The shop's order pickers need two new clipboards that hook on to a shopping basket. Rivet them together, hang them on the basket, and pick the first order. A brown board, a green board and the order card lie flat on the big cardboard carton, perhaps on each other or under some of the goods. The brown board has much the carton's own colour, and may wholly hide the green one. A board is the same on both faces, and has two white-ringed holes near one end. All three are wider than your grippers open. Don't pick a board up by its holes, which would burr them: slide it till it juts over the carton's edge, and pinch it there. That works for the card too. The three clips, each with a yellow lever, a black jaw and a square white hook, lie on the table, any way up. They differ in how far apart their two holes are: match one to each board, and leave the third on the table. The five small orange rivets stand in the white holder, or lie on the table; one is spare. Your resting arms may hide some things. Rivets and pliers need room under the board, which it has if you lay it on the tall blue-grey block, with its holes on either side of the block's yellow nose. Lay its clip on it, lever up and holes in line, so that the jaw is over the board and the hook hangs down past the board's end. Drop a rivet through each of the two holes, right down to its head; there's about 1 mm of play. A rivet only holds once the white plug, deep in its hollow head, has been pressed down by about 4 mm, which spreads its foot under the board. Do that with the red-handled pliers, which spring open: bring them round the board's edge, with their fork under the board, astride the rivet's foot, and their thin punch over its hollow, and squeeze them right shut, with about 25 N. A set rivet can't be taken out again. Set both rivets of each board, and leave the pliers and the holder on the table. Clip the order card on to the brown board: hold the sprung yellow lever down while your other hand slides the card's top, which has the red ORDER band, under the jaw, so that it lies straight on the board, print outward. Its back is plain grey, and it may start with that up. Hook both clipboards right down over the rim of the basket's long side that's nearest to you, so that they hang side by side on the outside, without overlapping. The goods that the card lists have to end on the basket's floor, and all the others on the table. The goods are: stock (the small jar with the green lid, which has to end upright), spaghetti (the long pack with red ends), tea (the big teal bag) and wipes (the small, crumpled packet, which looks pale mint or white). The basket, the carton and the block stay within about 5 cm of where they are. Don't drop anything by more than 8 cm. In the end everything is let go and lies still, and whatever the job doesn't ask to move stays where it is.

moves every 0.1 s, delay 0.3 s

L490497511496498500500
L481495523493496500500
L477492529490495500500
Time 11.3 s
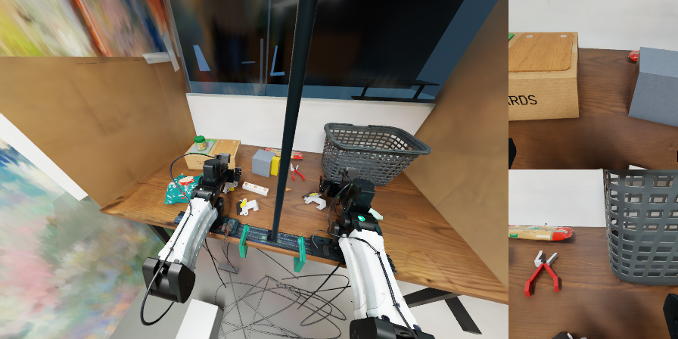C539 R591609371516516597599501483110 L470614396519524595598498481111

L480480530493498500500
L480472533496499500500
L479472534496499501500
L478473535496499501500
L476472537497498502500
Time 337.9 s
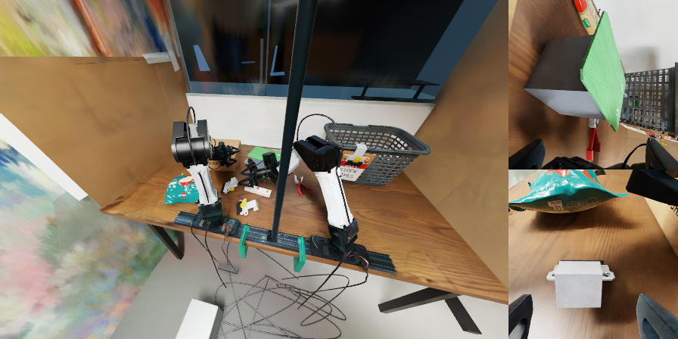C539 R481634397406532508507497600072 L478613423578537551541409503069

R501505498 L466471507519497531500
R501503499 L466471506518497531500
L466471505517496530500
L466471504516496530500
L466471503515496530500
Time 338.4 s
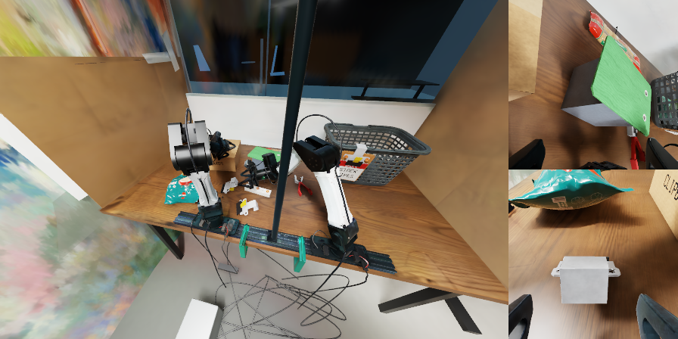C539 R481636396406533506506499600072 L469606424563551558568428488069

L466471503515496530500
L465470502515495530500
L472476501511496522500
L474477500510495520500
L475478499509496519500
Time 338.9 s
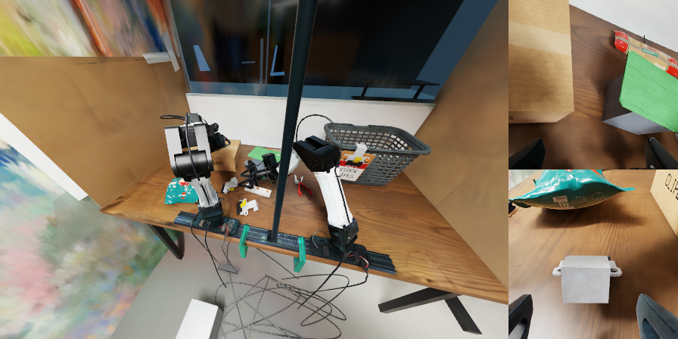C539 R481636395406533505505499600072 L460599425545559567588457479069

L475476498509495519500
L479477499508496514500
L481478498507496513500
L482480498507496512500
L482479498507496512500
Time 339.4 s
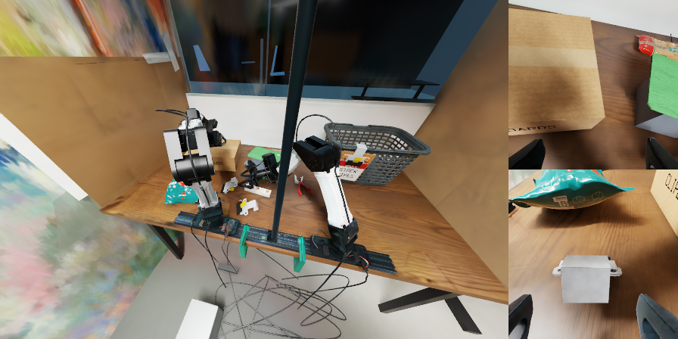C539 R481636395406533505505499600072 L454595426531561573595478477069

L482478498508496512500
L482477498508496512500
L482477498508496511500
L485478498507496509500
L487480499506496507500
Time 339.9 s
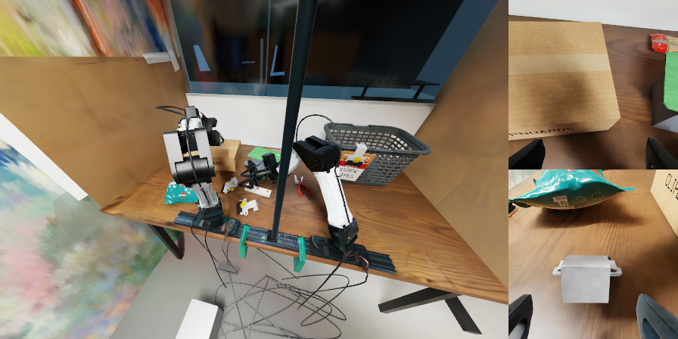C539 R481636395406533505505499600072 L451594426525561575597489477069

L489480499506496505500
L490481499506496504500
L490481499505496504500
L491482498505496504500
L492485498504497503500
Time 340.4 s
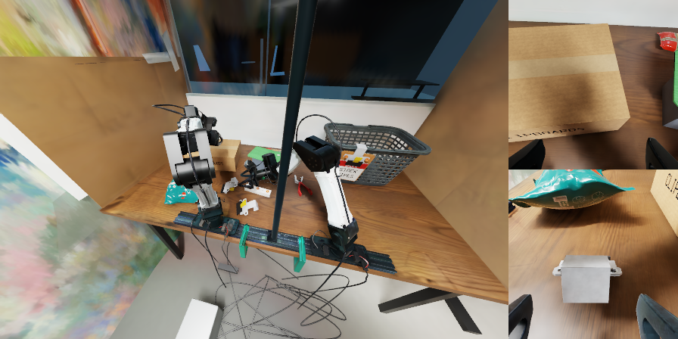C539 R481636395406533505505499600072 L449593426521561576597495477069

L495492498502498502500
L497498500
hold
hold
hold
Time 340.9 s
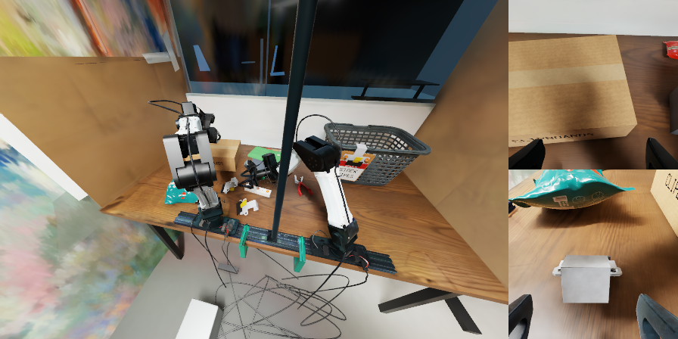C539 R481636395406533505505499600072 L447588425517558580598500480069

hold
R492504499
R486507498500499500500
R486507499
R484503498
R485500500501500502500
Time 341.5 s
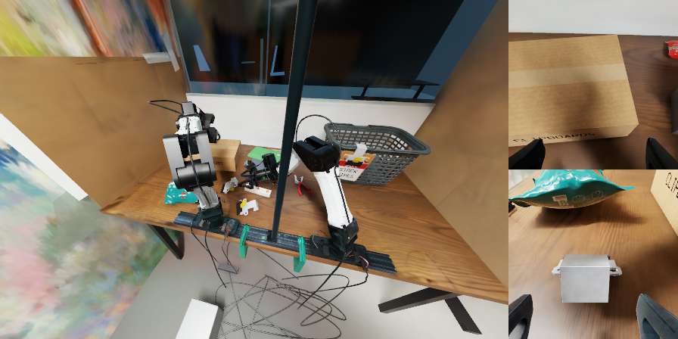C539 R480637396406533505505499600072 L447588425516558580598500480069

R485499501
R487500500
R491499500
R491498502
R490499503
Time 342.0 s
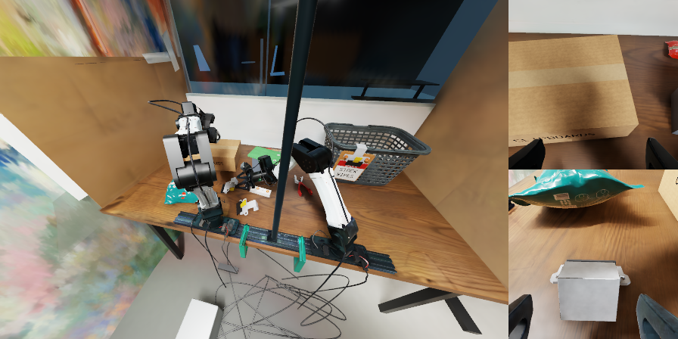C539 R475640395406533503503499600072 L447588425516558580598500480069

R488500504500503500500
R490500502
R493498501
R496498501
R497497501
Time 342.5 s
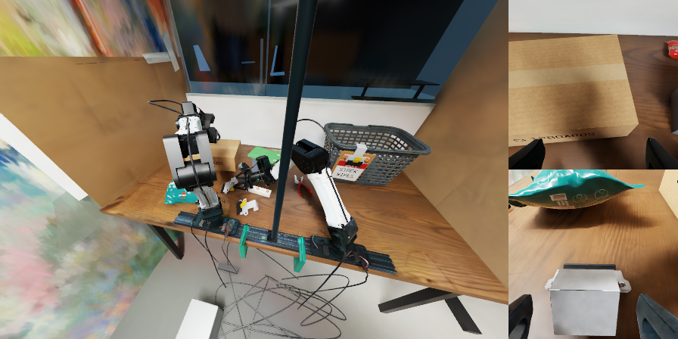C539 R473641396406533504504499600072 L447588425516558580598500480069

R497497501
R496497501
R497498500
R497498500
hold
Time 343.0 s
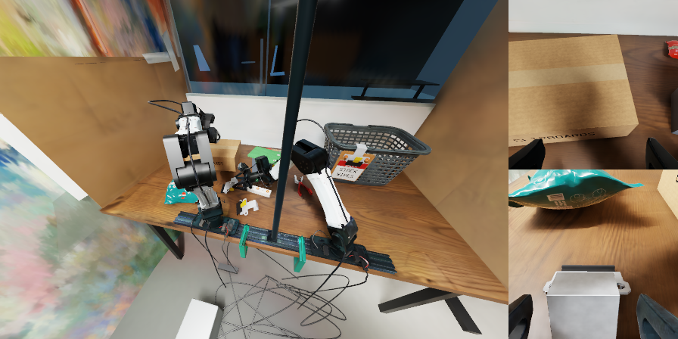C539 R472641396406533505505500600072 L447588425516558580598500480069

hold
hold
R500499500500500501460
R500500500500499501460
R500501499500499500460
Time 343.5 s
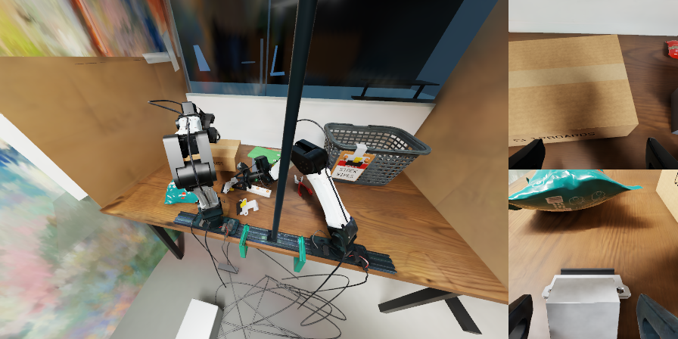C539 R471640396406533506506499600072 L447588425516558580598500480069

R501502499500499500460
R501501499500499500460
R501502499500499500460
R501501499
R501501499
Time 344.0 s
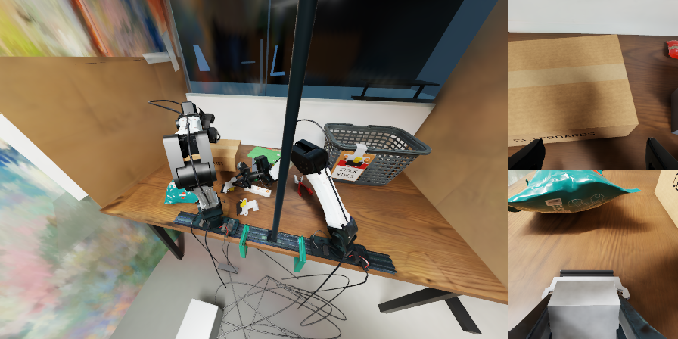C539 R471640396406532506506499600041 L447588425516558580598500480069

hold
hold
R501501499
hold
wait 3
R501487500
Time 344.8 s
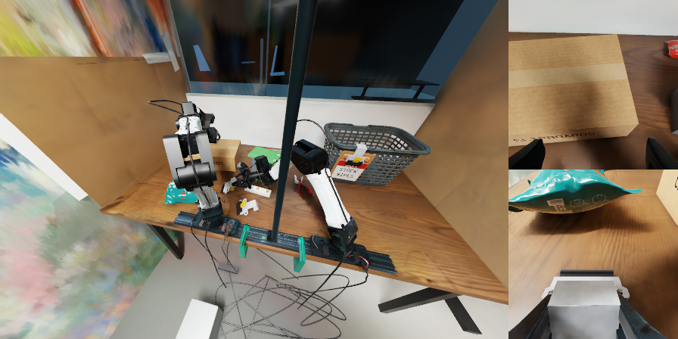C539 R471640396405532505505499600041 L447588425516558580598500480069

R501472499
R506459497496503499490
R510449496494506500490
R510451497495507501490
R511463498495508501490
R512478499494508500490
R513487499493509499490
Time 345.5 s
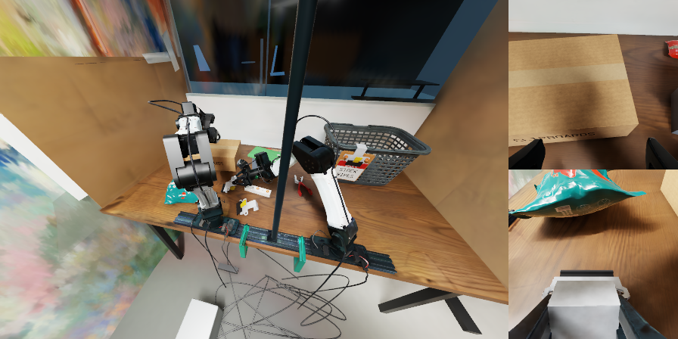C539 R472633394407536503506506600040 L447588425516558580598500480069

R513486500494509499490
R513481502495509499490
R511480503497507500490
R509482504499506501490
R508485504500505501490
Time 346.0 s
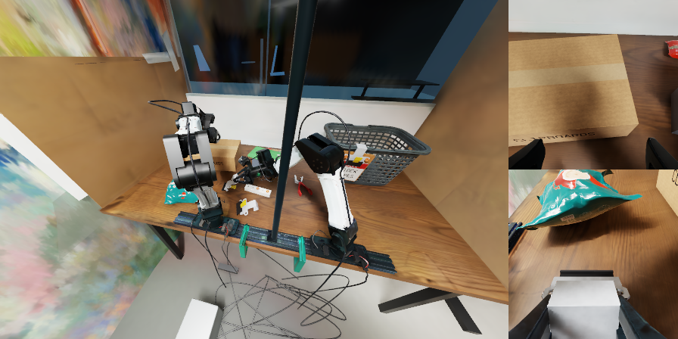C539 R475629392408538505511515598040 L447588425516558580598500480069

R508487503500505501490
R507485504501504501490
R507485504502504501490
R504485504502503501490
R503492502
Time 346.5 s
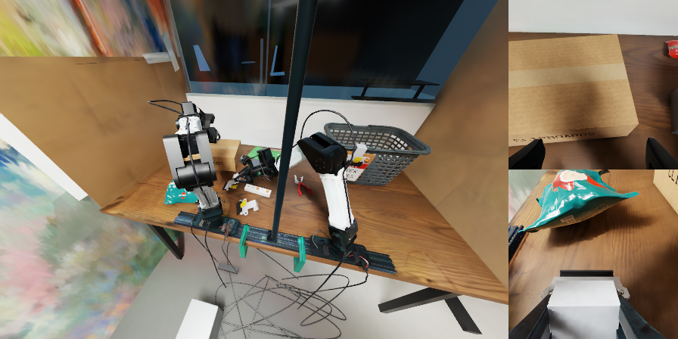C539 R476628391408539506514518597040 L447588425516558580598500480069

hold
R501503500
R500502500
R500501500
hold
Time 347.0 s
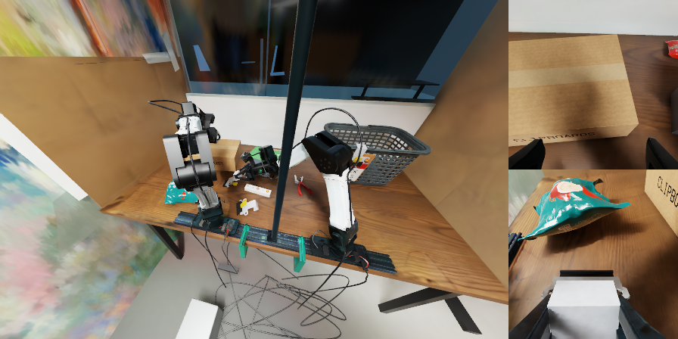C539 R477624393408537510517517597040 L447588425516558580598500480069

R508497496494504499490
R517493493487509497490
R523487491482513497490
R523481493482514498490
R523483494481515498490
R523488493480515498490
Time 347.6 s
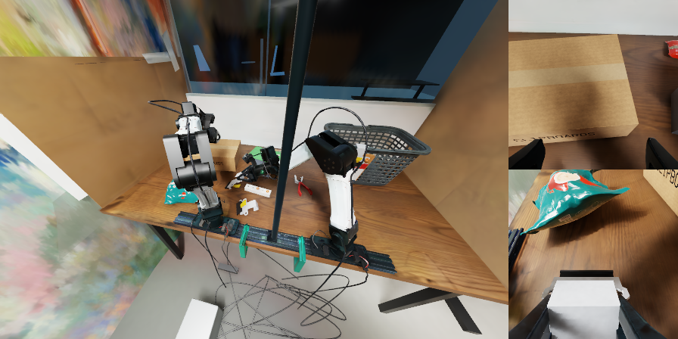C539 R481624390410542511523525594040 L447588425516558580598500480069

R524492493479516498490
R524494492479516499490
R523495493479517499490
R523496492479517499490
R523497492479517499490
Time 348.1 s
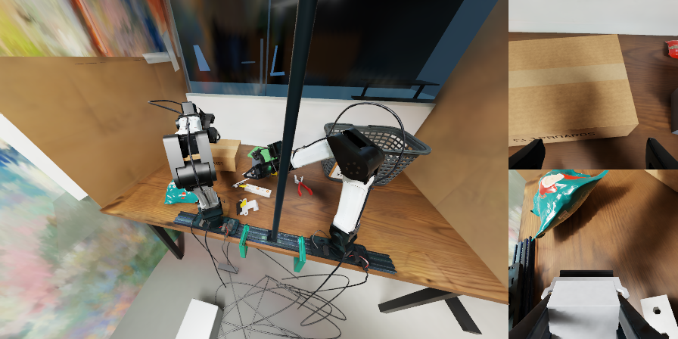C539 R492619386415549516541546578040 L447588425516558580598500480069

R523497493480517500490
R523498493480517500490
R523499492479517500490
R523499492479517500490
R523500492480517501490
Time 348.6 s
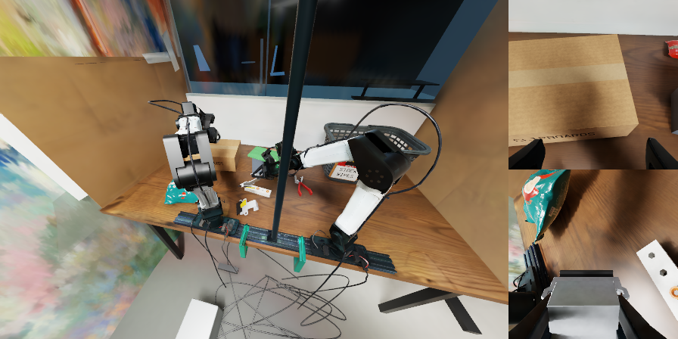C539 R502617382420557519557563552040 L447588425516558580598500480069

R523501492480517501490
R523502491480517501490
R522503491480517502490
R522503491480517502490
R522504491480517502490
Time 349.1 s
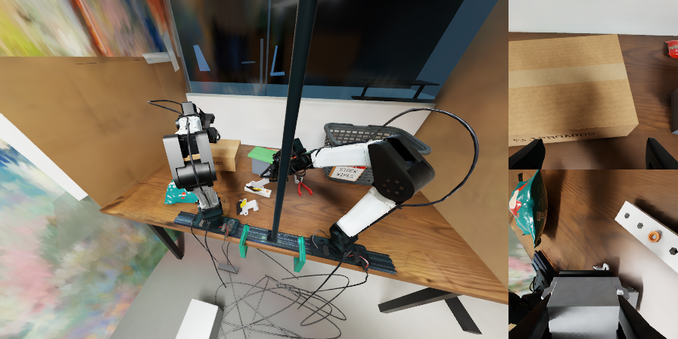C539 R513617378425563520566573519040 L447588425516558580598500480069

R522503491480516502490
R521503490480516503490
R521503490480516503490
R520504488480516504490
R519504488480516505490
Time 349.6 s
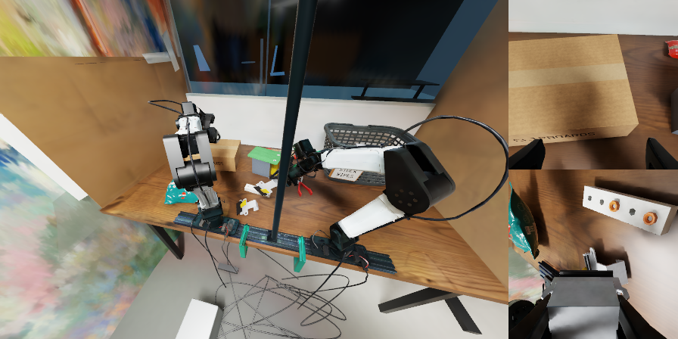C539 R524618374430568521566573484040 L447588425516558580598500480069

R519505488480516505490
R518506488480515506490
R518506488480515506490
R518506488480515506490
R518505488481515506490
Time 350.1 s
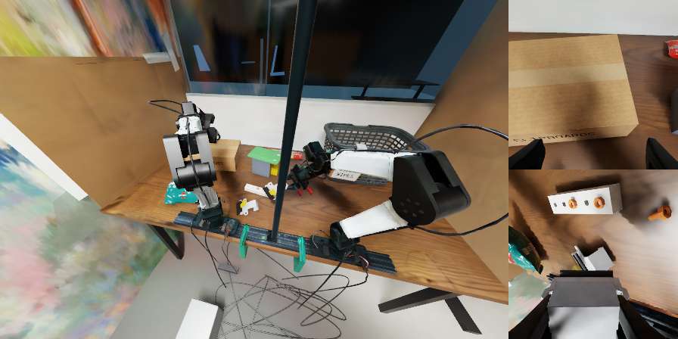C539 R535620370434572520557566450040 L447588425516558580598500480069

R518506489482515506490
R518507488482515507490
R518508488481515507490
R517510488481515507490
R517512489482515507490
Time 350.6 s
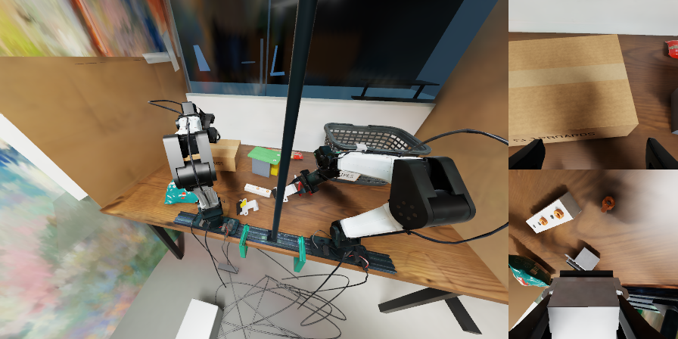C539 R545623365435575517539551423040 L447588425516558580598500480069

R517515489481515508490
R518517488481515508490
R518517488481515508490
R517516488481515508490
R517516489482515508490
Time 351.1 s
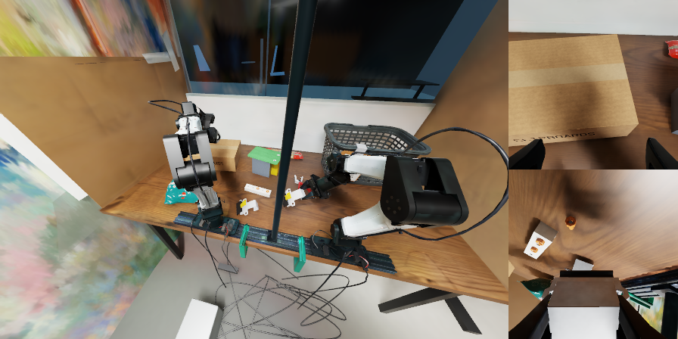C539 R556628361436575515515531406040 L447588425516558580598500480069

R517516489483514508490
R510511492488509507490
R504513494492505506490
R502514496494503504490
R501516496495503504490
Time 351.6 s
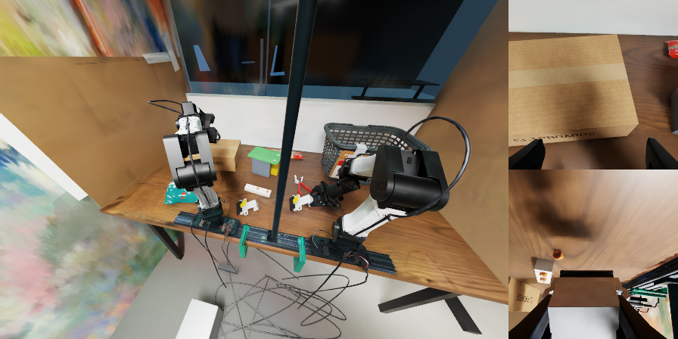C539 R565635356434574512491508401040 L447588425516558580598500480069

R501513498496502503490
R499512497497501503490
R499511498498500503490
R498512498498500503490
R498512499498499503490
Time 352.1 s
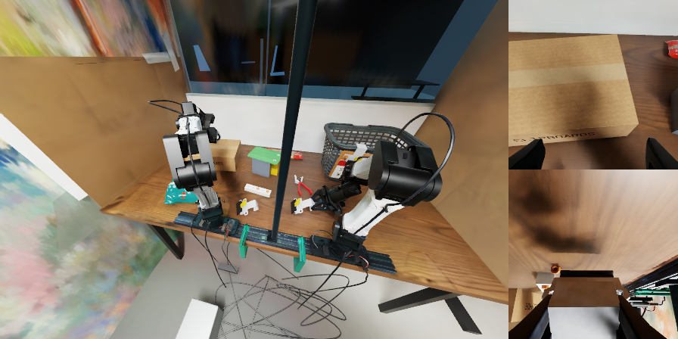C539 R567639355432573511485501401040 L447588425516558580598500480069

R497511498499499502490
R497508498
R497505498
R497504498499499503490
R497504499498499503490
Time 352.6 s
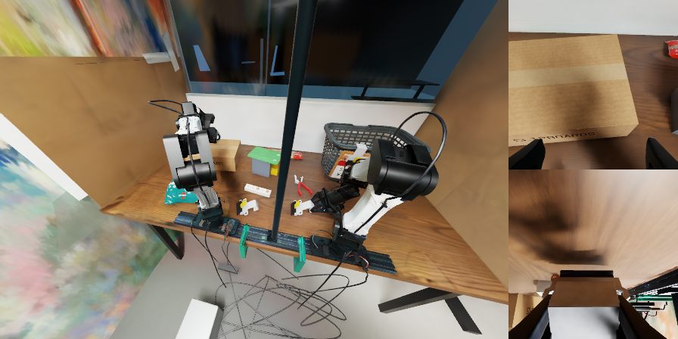C539 R567643355432573511484500401040 L447588425516558580598500480069

R497503499
R497503499
R498501500
hold
R498499501
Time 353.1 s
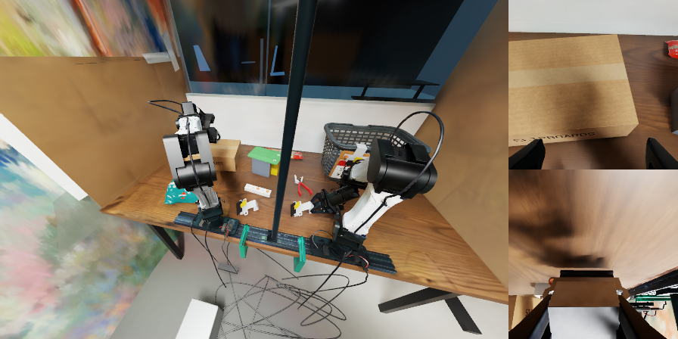C539 R567644354432572510484498401040 L447588425516558580598500480069

hold
hold
hold
hold
hold
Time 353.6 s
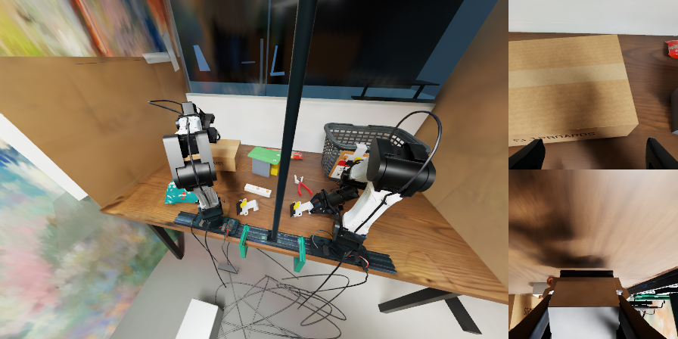C539 R567645354431571509485498401040 L447588425516558580598500480069

R500500501501500499530
R501500501501500499530
R501500500500500499525
hold
hold
hold
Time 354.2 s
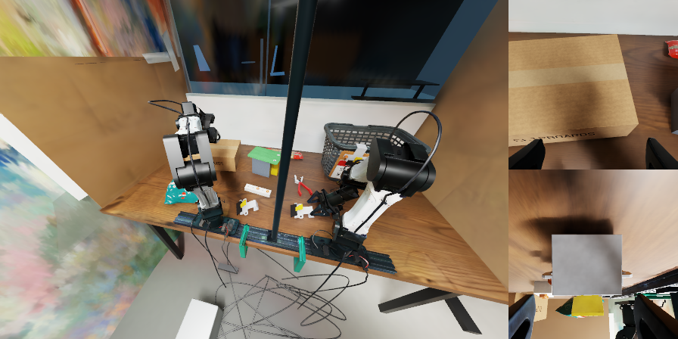C539 R567644355430571510485499401069 L447588425516558580598500480069

R508482499
R516463497
R520462503507492497500
R519472507513483495500
R512488503514476495500
R508498501514473495500
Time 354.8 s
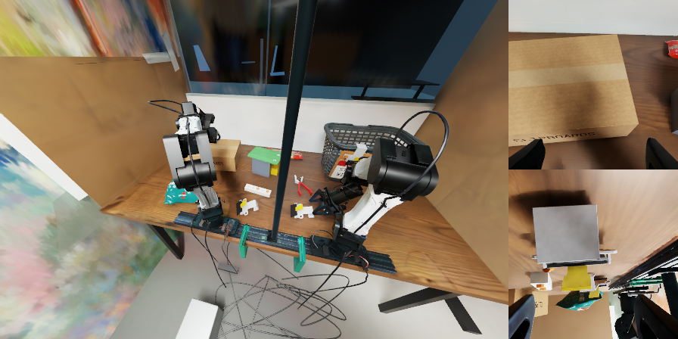C539 R568637352428569507484494402069 L447588425516558580598500480069

R505503500513472496500
R504503499512471496500
R502503499512470496500
R502503499512470496500
R502503499512471497500
